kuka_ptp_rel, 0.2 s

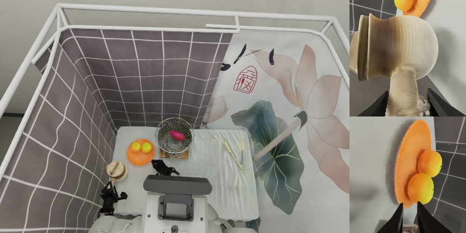R joints 4 -13 43 94 85 8 21, 431 152 64, 55 68 -49, 30 39 87, 17. L joints -52 0 20 -117 -66 -10 1, 257 389 106, 91 14 -38, -35 -24 -91, 47. Camera 46 9 1389, 49 1 -87, 5 -100 2

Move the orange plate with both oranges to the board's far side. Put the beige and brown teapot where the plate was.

R: PTP_REL {A1 0.55, A2 -0.78, A3 -0.46, A4 1.97, A5 -0.39, A6 0.15, A7 0.96}
R: GRIP(18.3)
L: GRIP(21.2)
